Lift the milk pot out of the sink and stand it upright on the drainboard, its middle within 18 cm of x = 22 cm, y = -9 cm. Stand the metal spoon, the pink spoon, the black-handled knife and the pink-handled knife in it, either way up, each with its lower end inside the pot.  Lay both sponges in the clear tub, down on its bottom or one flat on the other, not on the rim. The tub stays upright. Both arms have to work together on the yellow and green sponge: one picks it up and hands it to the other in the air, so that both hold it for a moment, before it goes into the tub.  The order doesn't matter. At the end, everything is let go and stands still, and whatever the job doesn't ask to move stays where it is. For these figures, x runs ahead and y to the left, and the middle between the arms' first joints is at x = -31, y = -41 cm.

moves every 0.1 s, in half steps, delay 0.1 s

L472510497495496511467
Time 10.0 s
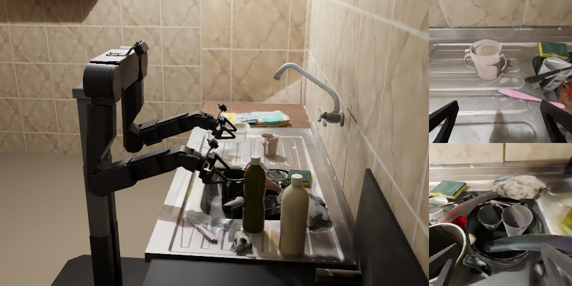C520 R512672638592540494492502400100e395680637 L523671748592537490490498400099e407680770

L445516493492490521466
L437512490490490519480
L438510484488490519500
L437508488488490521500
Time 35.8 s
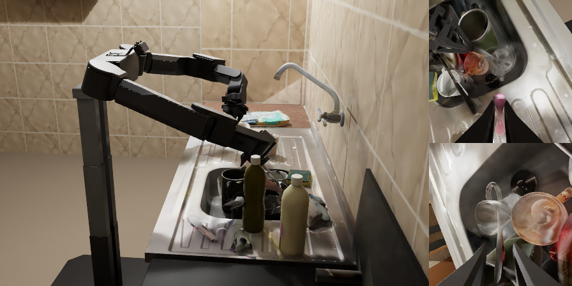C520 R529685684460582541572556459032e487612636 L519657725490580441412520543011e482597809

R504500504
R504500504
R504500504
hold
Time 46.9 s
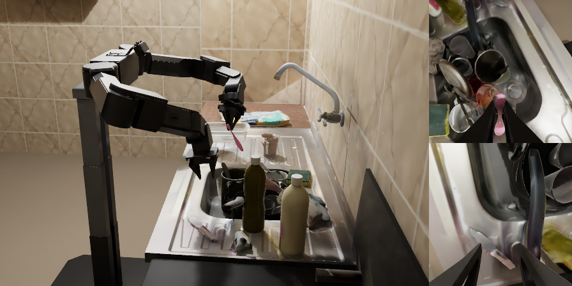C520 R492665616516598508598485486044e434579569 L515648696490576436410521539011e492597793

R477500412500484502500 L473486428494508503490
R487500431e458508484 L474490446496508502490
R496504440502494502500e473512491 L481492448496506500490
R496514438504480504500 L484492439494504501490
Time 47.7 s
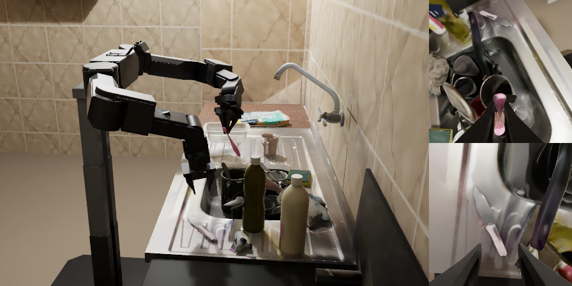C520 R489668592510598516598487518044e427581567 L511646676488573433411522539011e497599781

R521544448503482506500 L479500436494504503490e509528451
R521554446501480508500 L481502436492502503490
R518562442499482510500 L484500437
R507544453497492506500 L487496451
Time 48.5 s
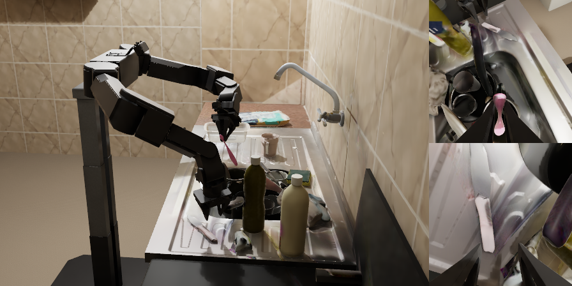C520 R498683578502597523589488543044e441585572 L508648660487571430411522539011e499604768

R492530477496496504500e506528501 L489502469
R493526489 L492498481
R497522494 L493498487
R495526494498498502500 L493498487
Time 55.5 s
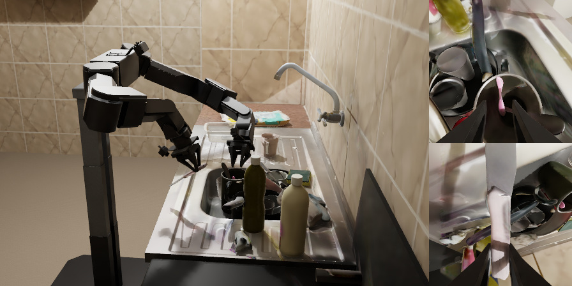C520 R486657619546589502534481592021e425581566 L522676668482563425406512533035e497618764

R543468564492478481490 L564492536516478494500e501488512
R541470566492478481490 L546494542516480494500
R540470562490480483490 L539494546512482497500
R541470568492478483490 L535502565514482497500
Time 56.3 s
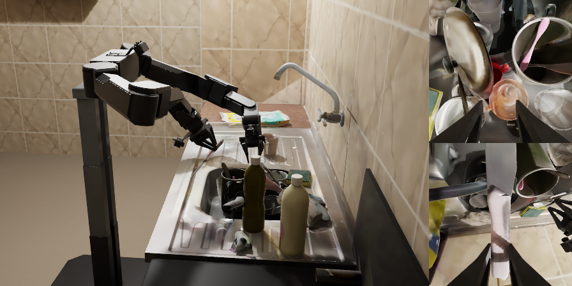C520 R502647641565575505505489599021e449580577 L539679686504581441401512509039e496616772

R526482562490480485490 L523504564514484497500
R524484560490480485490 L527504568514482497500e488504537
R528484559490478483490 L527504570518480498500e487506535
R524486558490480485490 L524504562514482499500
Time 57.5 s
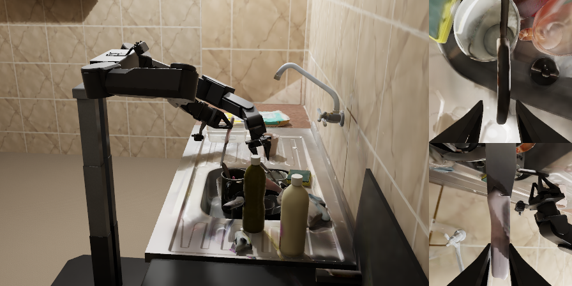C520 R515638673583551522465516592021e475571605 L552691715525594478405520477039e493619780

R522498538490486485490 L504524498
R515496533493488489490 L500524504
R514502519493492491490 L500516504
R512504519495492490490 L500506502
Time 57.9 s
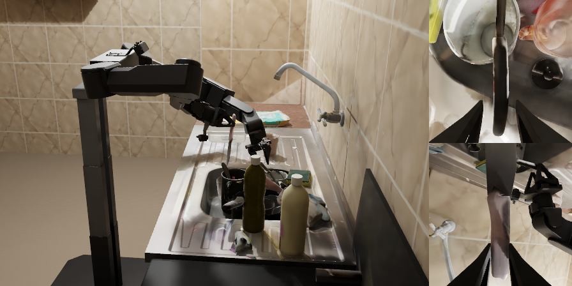C520 R517637679585545527459524588021e478570611 L552695714525594478405520477039e493620779

R508508519495492492490 L502502500
R508508519495492492490 L500502500
R508508517495492492490 L500504500
R508508517495494492490e512518515 L500504500
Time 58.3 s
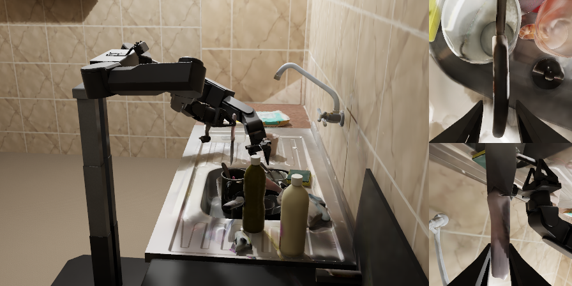C520 R518638682586541531456528585021e480570615 L552696714525594478405520477039e493621778

R506508518495494492490e511520513 L500506500
R501516512
R499514510
R502510504
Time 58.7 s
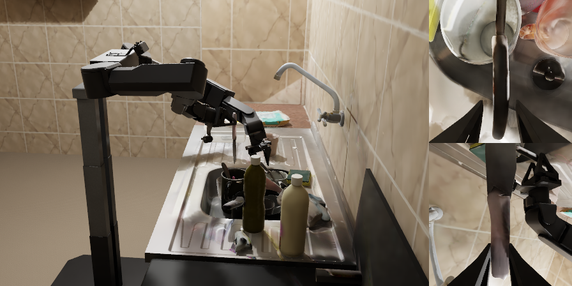C520 R519638684586538533454532583021e481571616 L552696714525594478405520477039e493621778

R502510502
R502510502
R502510502
R500508504
R500504504
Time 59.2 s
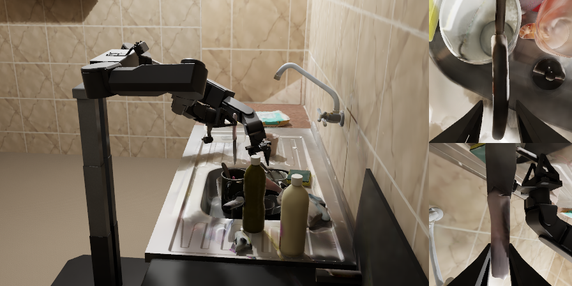C520 R519638684586538533454532583021e482571616 L552696714525594479405520477039e493621778

hold
hold
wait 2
R494522481504500500490 L502498502500500500461
R488544459508502501490 L504498502500500500461
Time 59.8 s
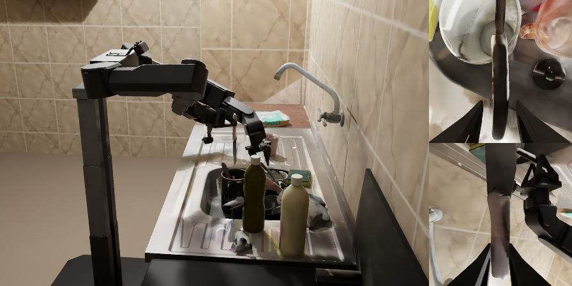C520 R519639685586537534454532582021e482573616 L552696714525594479405520477032e493621778

R487548451505506506490 L506498501500498500476
R496548458506506503490 L504496502500498500483
R501548474512502497490e481566456 L504496502500498500483
R500556464508506501490e479570454 L502496500500500500483
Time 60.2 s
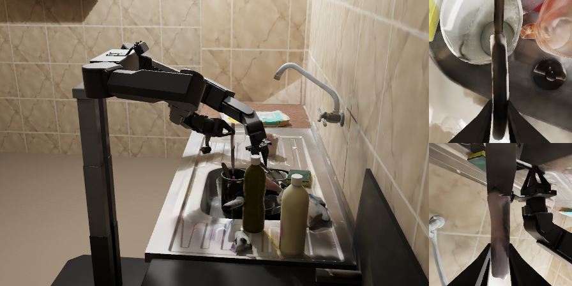C520 R517647680586535537453528584021e480581610 L552697714525594479405520477018e493621778

R499566454509508505490 L502498500
R507552467510504499490 L504496500
R506554463506506501490 L504498502
R504560461508506501490e466566457 L502486502
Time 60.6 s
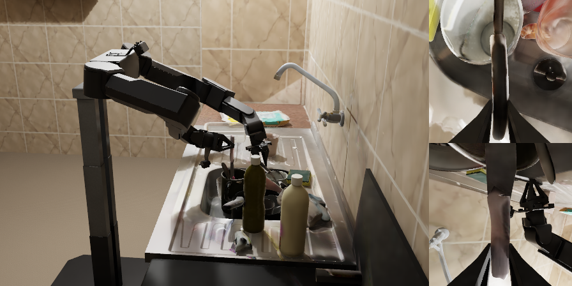C520 R517659675586534538454521586021e476594603 L552697714525594479405520476018e493621778

R506558461510506499490e457572454 L502476502502500498490
R503564453508510503490 L500474502
R507550465504506500490 L500464500501506492490
R512540477502504496490 L505454506505508487490
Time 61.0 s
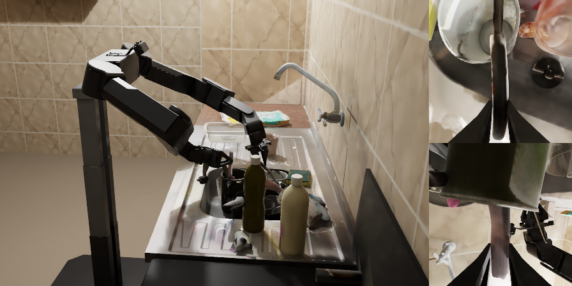C520 R516672670586533539454515588021e470606597 L551696714525595481405520477018e493620778

R510530481e474542483 L508448517508512481490
R505522485e472536481 L506450521512514479490
R505502485504506500519 L498456520514514480490
R509496487502504498519 L495456515514516478490
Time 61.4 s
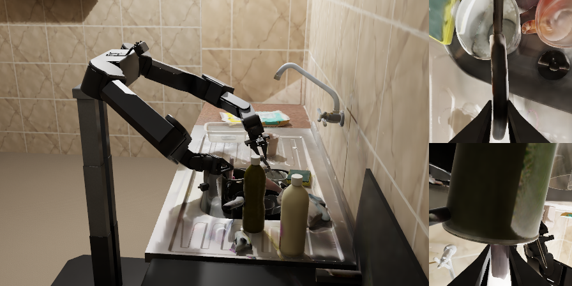C520 R516678668586532539455516588021e467613596 L552689716534593486406532486018e493617782

R507492491502504498516 L495452513512516477490
R505496491 L495452515512516479490
R482478484e471502469 L493452515514516478490
R463458476e457494454 L493452511514516477490
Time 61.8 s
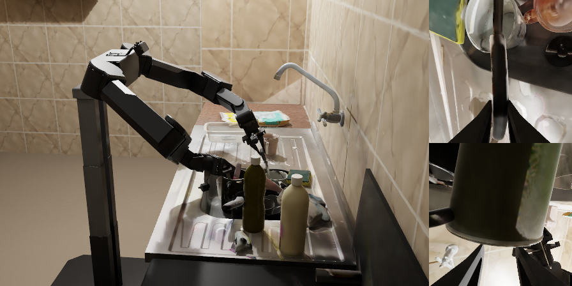C520 R517677668587531538456517588038e466613594 L551682718546589492411546500018e492614785

R451454471509504505500 L491452509512516479490
R454456485513504507500 L489452511514516478490
R473464487521510508500 L489450511514516478490
R486472483527516509500 L487450507514516478490e491486527
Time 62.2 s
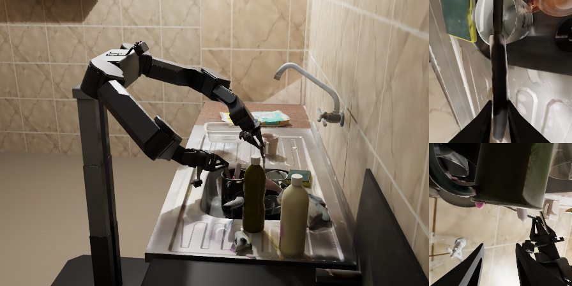C520 R510670662588532536459512590038e459612587 L550675719557582496419557514018e492611788

R494482477529520511500 L487452507514516478490e492488525
R496482476531520513500 L480456502510516481490
R500480476531522513500 L482452506512516479490
R500480476531522511500 L482450506514516478490
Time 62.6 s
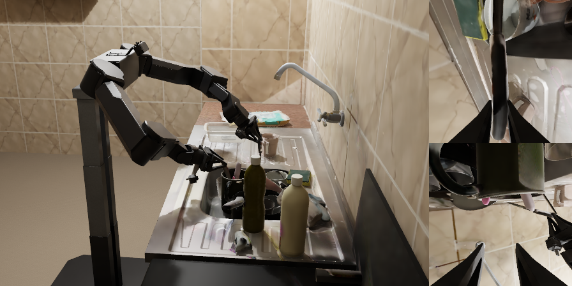C520 R509668657589534530472489595038e451614581 L548668719568573497430566528018e491609791

R498480478531520511500 L480452502514516478490
R497482474531520513500 L478454498514516478490
R499480474531520511500 L475456494514516478490
R500480476529522509500 L475458494514516478490
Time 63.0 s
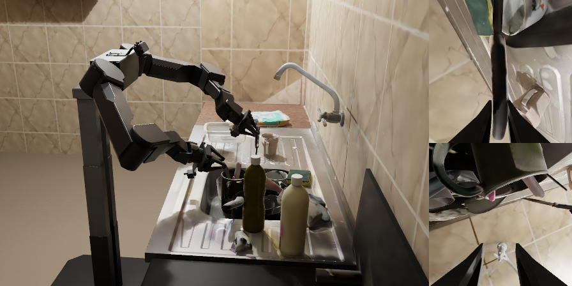C520 R509666652590537524489466593038e443616577 L545661718578562497444572542018e491606792

R500482476529522511505 L475458492514516478490
R498480478531520511505 L473460491514516480490
R499478474529520509500 L473460487514516480490
R499482474529520511500 L470460481514518478490
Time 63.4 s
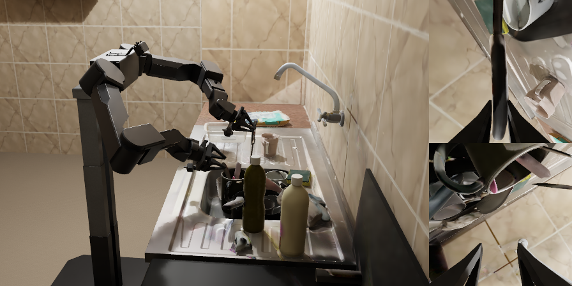C520 R509664648590540518507447584042e437617575 L541654716586551496459573554018e492604791

R500482476529520511500 L467462473514518478490
R501482472529522511500e465508487 L463464468514518480490
R501482472529522511500e465506489 L462466458512520481490
R501484472529522509500 L459466454512520481490e510500477
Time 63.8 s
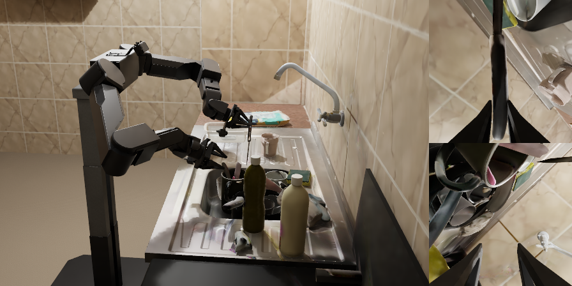C520 R509662643588546515524431568042e431618572 L537649713592539494475571566018e493602789

R503482470527520509500 L460468458514520480490e510504475
R503486468527522511500 L455472454512520481490
R504486463525524512500 L453476454512520481490
R505488465527522511500 L451480453512520483490
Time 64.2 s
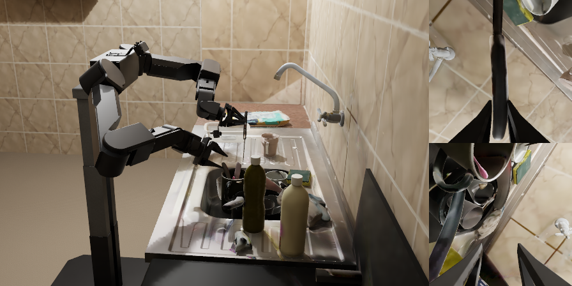C520 R509660639585551513540421547042e426618571 L531643706596526487492565575018e496602784

R505486465527522511500 L453476454512520481490
R502490462525524514500 L455472454514520478490e507514469
R505488465525522512505 L456478458514518480490e505524471
R505488467523520510505 L458488462507516487490
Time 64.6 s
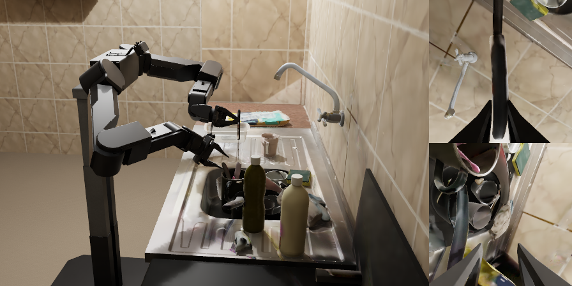C520 R509658635582556512553418523043e423617569 L524640699597513479510555583018e498603777

R503492474515514507500 L465496471505514493490
R502492478513512507500 L472496479507512491490e497530492
R500494480517514508500 L474496483507512489490e494540497
R502492478513514505500 L470506481502510496490
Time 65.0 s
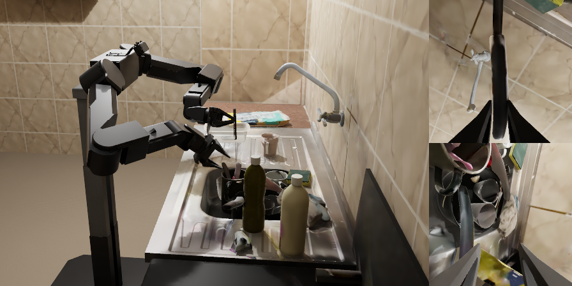C520 R509657631579560512559420507046e420616568 L520638694596506473521547586018e498606773

R500494480511510505500 L474498481503510492490
R500494482515510507500 L483494488502506496490e492532499
R502492478515514509500 L487496493e487540509
R502492476515514507500 L488500499494502505490
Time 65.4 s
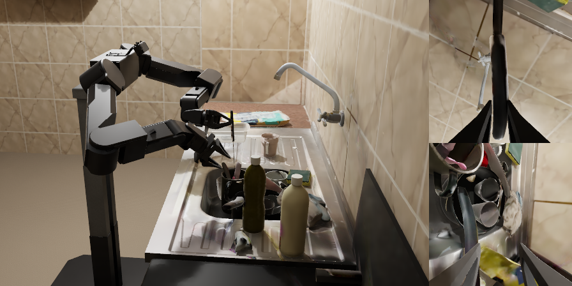C520 R509656629577562513563423494046e419615568 L518639692595503470526543586018e497611772

R502492482513510505500 L492494501
R499498486504506504500 L494492501e491520511
R501498492 L494492503e491522511
R499498494 L492500503
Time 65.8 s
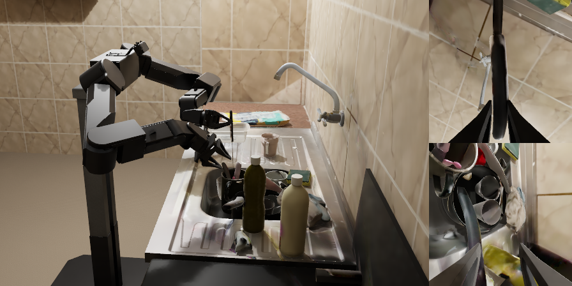C520 R509655627576564513565425485046e417614567 L517638691595503469527544586018e496615773

R500498496 L496502502
R500498496
R500496496
R500498496 L502500504
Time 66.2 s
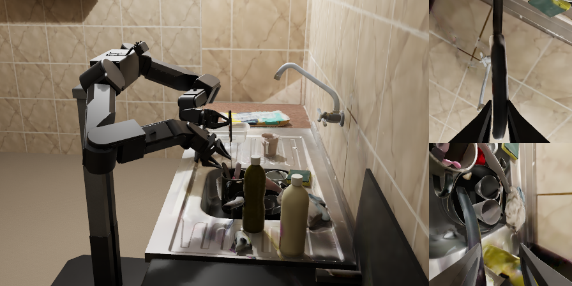C520 R509655626576564513565425485046e417614567 L516638691595504468527546585018e495617773

L500502504
L500502504
hold
hold
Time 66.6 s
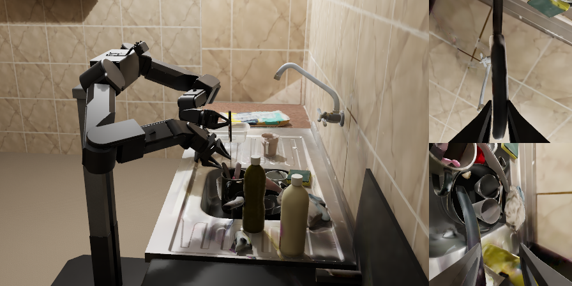C520 R509655626576564512565425485046e417614567 L516639691595504468527545585018e495617774

hold
L515520488504506500490
L528542475510514499490
L527564473520514500490
L525560471520512496490e507492473
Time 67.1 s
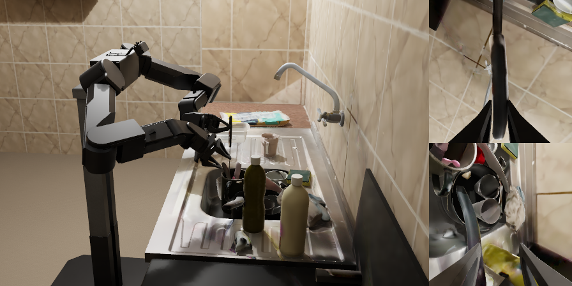C520 R509655626576564512565425485046e417614567 L517645688592506461533543584018e496616773

L512542475512510497490e504504478
L501550468510510501490
L496564456514516501490
L500552462512512499490
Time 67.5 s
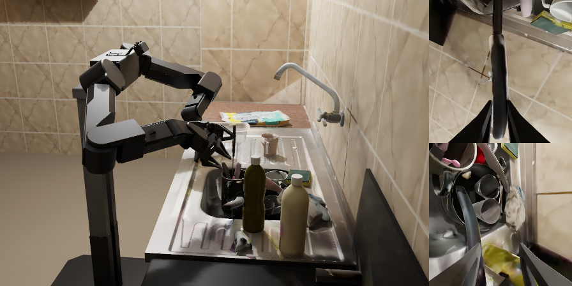C520 R509655626576564512565425485046e417614567 L519654684588509454540536584018e497615770

L502548464512512499490
L504554459512516499490
L502546464512512497490
L505534473508504495490
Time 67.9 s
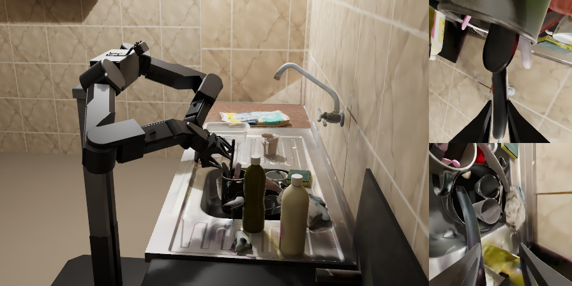C520 R509655626576564512565425485046e417614567 L518666678583514446548530582018e497616763

L502536476504504496490
L500532478
L495530486e493526487
L499512488502500500519e493520495
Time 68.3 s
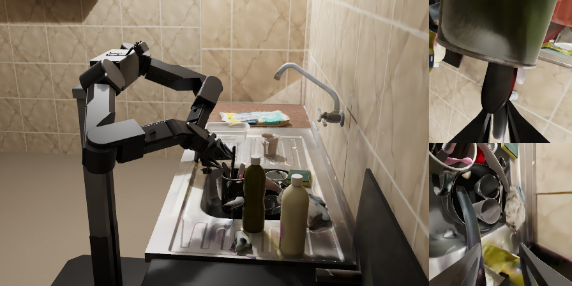C520 R509655626576564512565425485046e417614567 L519671675582513445551527582018e497618760

L501506492500498500519
R524504518500502502509 L505500493500500500516
R546508538502502504509 L505500493
R551500545506500499505 L506498495
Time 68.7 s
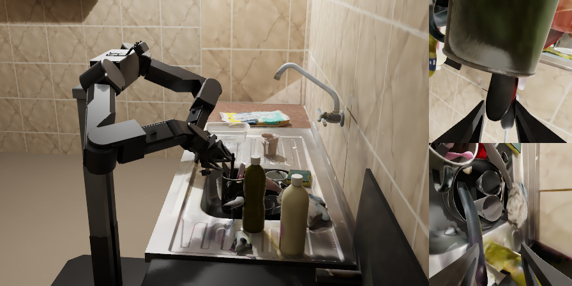C520 R511657626575566510566427484052e419615568 L518672675582514445550527582035e496620760

R549500545504500502500 L487484507
R552508539501502506500 L466472520
R552500541 L457474514
R549502545504498502500 L466476524495502509500e496502539
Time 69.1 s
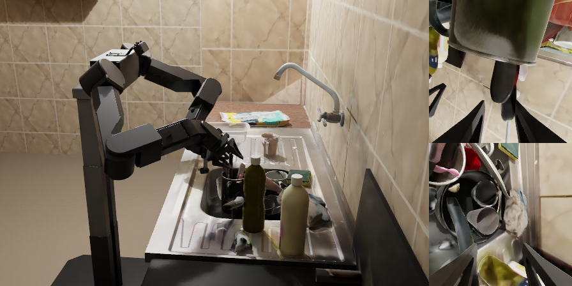C520 R521658634574567511568429481055e430622574 L514669676582513445551526582035e496620761

R552508539500502504500 L473474531493500509500e495500547
R548502539 L477480526493502509500
R547502550502498502500 L484488524488504517500
R553506543500502504500 L497486528480506524500
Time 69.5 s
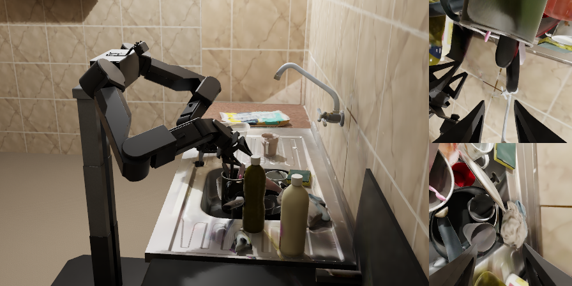C520 R529659640572569511569431480055e440627580 L510665680581514443551532580035e496619768

R550500539 L507484531487502515500
R547500548502500504500 L515480533487500515507
R554508541 L510472523478506522507
R550500539502500502500 L515476529483502516505
